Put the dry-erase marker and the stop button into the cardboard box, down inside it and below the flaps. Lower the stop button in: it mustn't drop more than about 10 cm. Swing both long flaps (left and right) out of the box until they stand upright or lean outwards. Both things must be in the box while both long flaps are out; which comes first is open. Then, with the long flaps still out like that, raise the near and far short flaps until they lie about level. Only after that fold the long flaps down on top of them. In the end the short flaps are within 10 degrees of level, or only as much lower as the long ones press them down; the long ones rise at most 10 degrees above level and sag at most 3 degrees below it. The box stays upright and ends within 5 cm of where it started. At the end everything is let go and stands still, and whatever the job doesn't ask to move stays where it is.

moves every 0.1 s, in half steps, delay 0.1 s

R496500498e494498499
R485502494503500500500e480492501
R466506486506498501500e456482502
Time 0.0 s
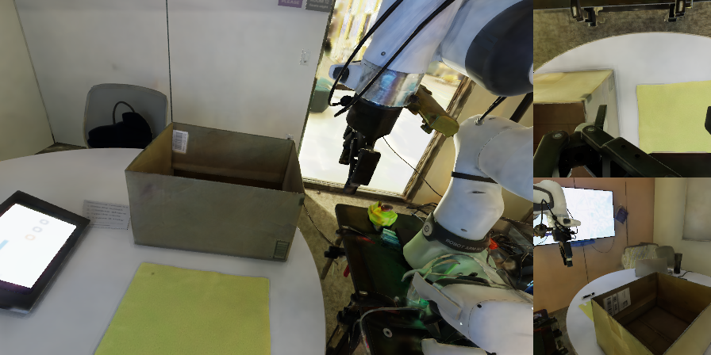C531 R548564358502599515488515402087e662466361

R444510475510496500500e424474501
R420518461512496498500e389466502
R400528445513496497500e355462501
R380544427513494497500e324466500
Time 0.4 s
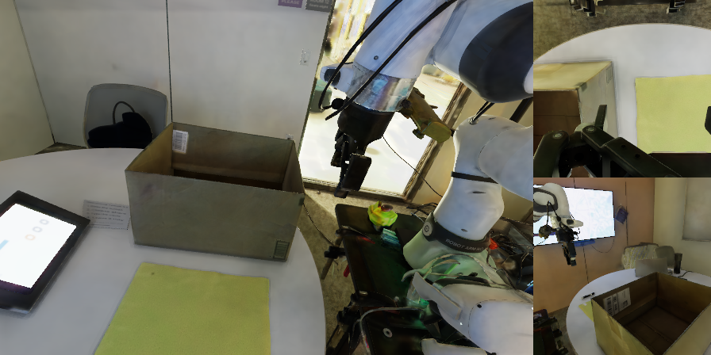C531 R541565354500598519491518402087e651463361

R368562408512492498500e298476497
R360582389509492498500e280492494
R360604369503492498500e266512489
R363622351499492498500e261534486
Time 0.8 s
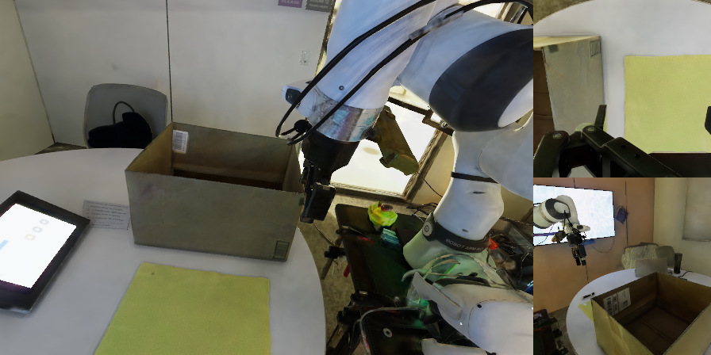C531 R524574340498597523496523403087e627461361

R372638339494494499500e262558480
R384652332490496497500e269582477
R399660325485498497500e282602477
R413664327482500497500e298618477
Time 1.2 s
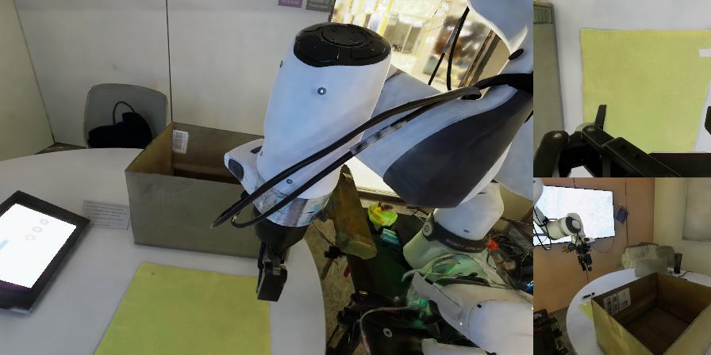C531 R509594316496598519501519402087e597468358

R429662331479502496500e319630475
R448656339479506496500e344634474
R463646351479508496500e368634475
R472628369482508497500e393626478
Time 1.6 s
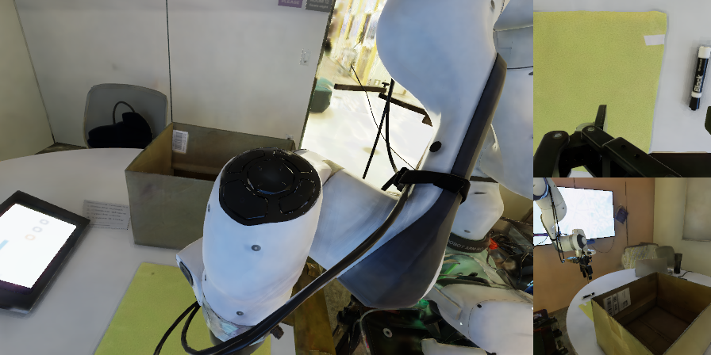C531 R503617293499600509501509400087e575484354

R480608391483508498500e415612481
R484584416486508498500e439590485
R485556443492508499500e458564490
R485530466496506501500e477540493
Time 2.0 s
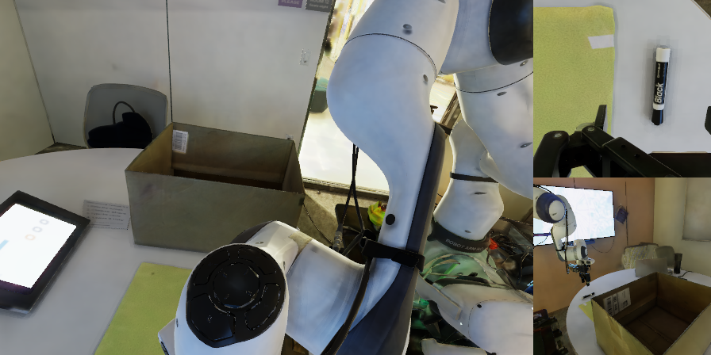C531 R502632279501600501499501400087e564497352

R485510481
R487500490
R491498495
R495498497
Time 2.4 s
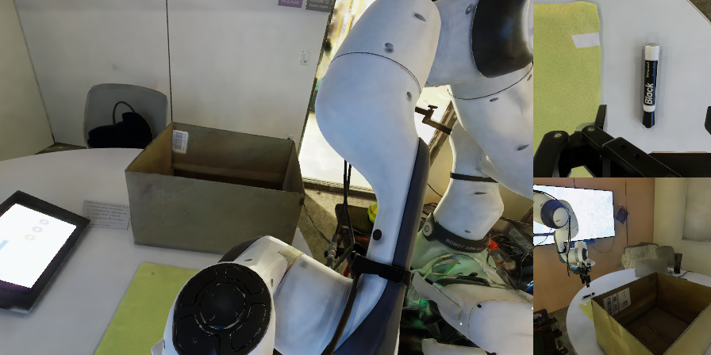C531 R501633277501600499497499400087e562500352

hold
hold
hold
hold
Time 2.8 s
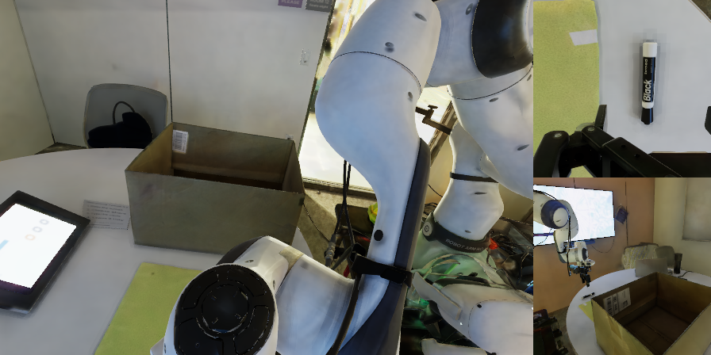C531 R500633276500600500497500400087e562500351

hold
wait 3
R500510500502500499491
R499520498502498499491
R493548495500498500471
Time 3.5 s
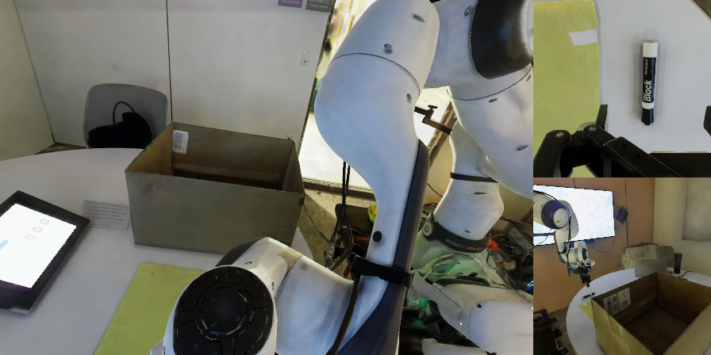C531 R500634276500600500497500400077e561502351

R488574492500496500479
R487566493500498500481
R485570491498498501480
R484564490497498502489
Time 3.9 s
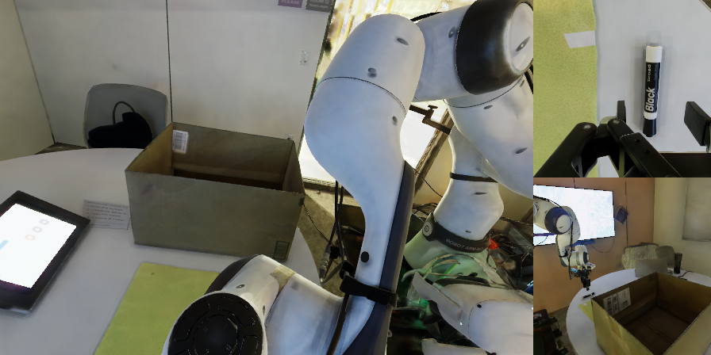C531 R501642276502600501498501400056e559506350

R483550491498498504490
R485548494
R487542493
R488538494
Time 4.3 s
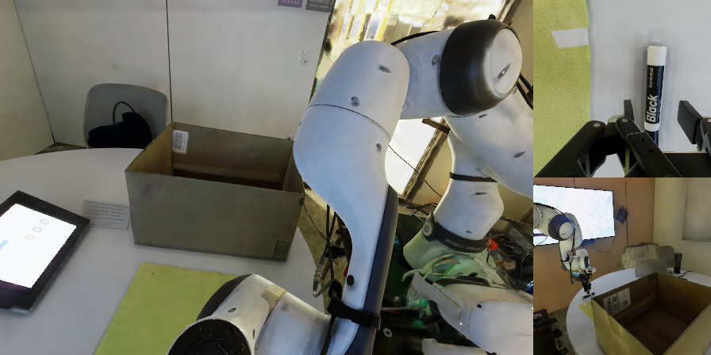C531 R500650275502600501499501400045e557513348

R489528496
R490524497
R490522497
R490522497
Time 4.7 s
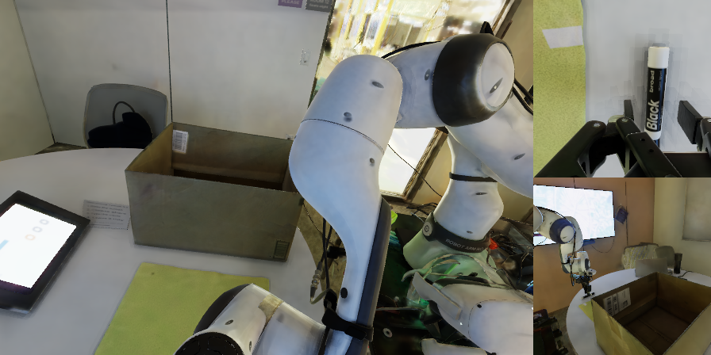C531 R500653275502600501499501400045e556516347

R492524499
R492524499
R492522499
R492516499
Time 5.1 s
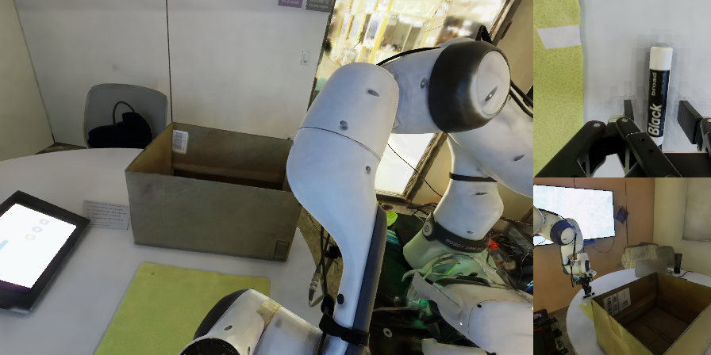C531 R500656275502600501499501400045e556517346

R490510497
R490506497
R492504499
R493504501
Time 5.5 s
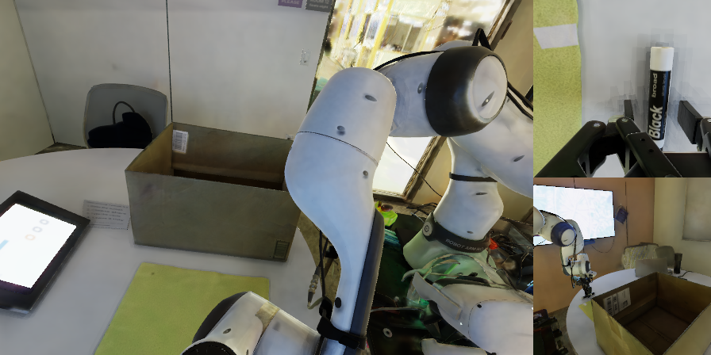C531 R499657275502600501499501400045e555519346

R493504501
R496504501
hold
hold
